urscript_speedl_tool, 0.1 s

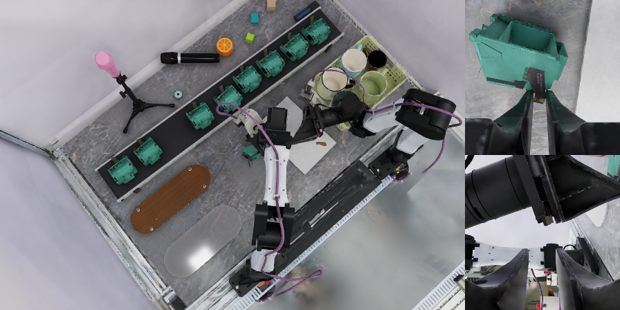R 190 1236 293, -97 2 -26, 2 100 2, 26. L 100 1315 276, -25 94 22, 71 2 71, 10. Camera 1402, 0 98 19, 100 0 0

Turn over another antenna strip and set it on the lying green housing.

speedl(in_tool([0.000, 0.000, 0.000, 0.00, 0.00, 0.00]), a=5) # right
rq_move(177) # right
speedl(in_tool([0.000, 0.000, 0.000, 0.00, 0.00, 0.00]), a=5) # left
rq_move(234) # left
